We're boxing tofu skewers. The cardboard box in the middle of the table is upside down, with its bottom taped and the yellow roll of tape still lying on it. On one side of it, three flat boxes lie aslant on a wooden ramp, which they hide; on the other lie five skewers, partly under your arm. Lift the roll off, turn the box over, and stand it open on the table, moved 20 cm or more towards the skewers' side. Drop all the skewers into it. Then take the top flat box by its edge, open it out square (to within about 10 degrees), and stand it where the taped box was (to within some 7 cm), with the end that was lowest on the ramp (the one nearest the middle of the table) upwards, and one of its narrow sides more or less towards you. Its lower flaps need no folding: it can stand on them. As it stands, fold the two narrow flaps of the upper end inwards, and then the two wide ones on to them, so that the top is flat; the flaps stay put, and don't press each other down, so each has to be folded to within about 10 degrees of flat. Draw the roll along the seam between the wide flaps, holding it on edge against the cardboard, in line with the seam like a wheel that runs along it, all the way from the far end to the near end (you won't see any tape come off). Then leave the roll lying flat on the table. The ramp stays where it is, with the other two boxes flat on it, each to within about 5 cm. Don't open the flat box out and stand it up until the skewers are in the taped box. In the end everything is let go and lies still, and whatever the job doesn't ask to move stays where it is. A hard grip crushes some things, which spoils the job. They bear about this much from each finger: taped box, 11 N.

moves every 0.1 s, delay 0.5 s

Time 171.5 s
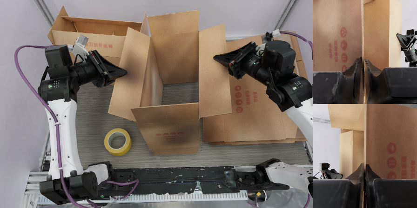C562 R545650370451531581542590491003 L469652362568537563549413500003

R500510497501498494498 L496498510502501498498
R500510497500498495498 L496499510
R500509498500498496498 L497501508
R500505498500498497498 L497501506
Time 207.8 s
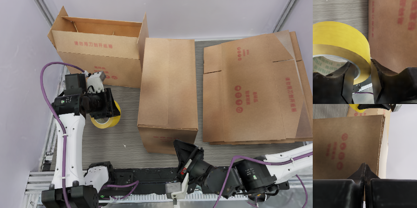C562 R507670305421522557492404526000 L455692344538578549592460492024

L511437529541521501490
L510436528542521503490
L510435527543522504490
L510434526544522505490
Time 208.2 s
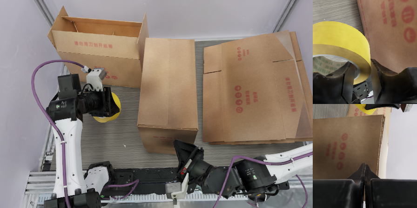C562 R507670305421522557492404526000 L456685345545570556589463474024

L510432526544521506490
L510432525545521507490
L510430523545521508490
L510429522546521509490
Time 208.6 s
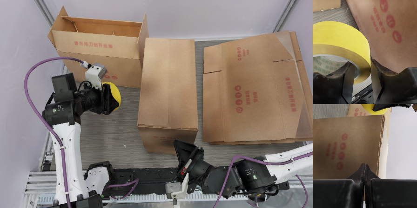C562 R507670305421522557492404526000 L457677348553557563584474453024

L510429520546521510490
L510428519546520511490
L510428518546520511490
L513429519546520510490
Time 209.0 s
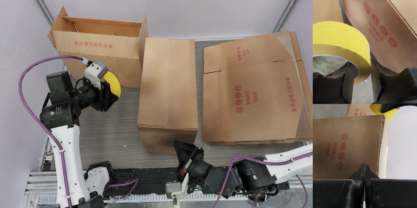C562 R507670305421522557492404526000 L458669351559545567578490438023

L516431521545521510490
L526438527540524506490
L535445533535527504490
L535451531530525502490
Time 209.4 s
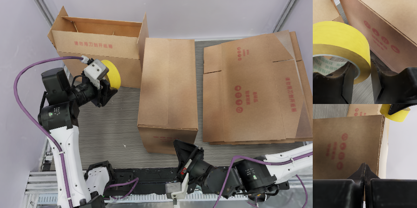C562 R507670305421522557492404526000 L459662354564535568571507430023

L536455531527524500490
L536454530527523498490
L538452530526524497490
L542453531525525496490
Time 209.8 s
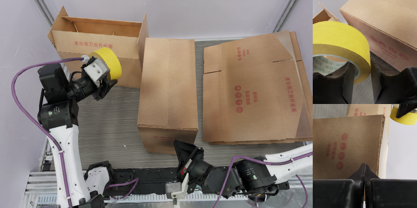C562 R507670305421522557492404526000 L462653359572523566560529425023

L542455530524525495490
L540456527523525494490
L541456527523525493490
L541457526522526492490
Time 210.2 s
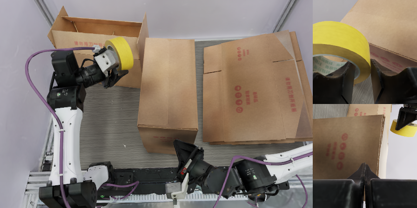C562 R507670305421522557492404526000 L472653368583519553546532417023

L540457524522525492490
L540459523521526492490
L540461522520526492490
L537462519520525492490
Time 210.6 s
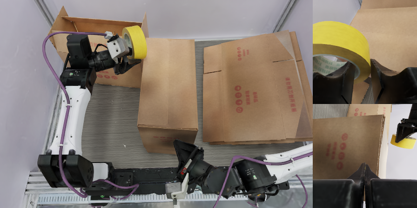C562 R507670305421522557492404526000 L481652377590515540534533412023

L534469517519523493490
L528474512518521493490
L523476509518518494490
L515476503517514495490
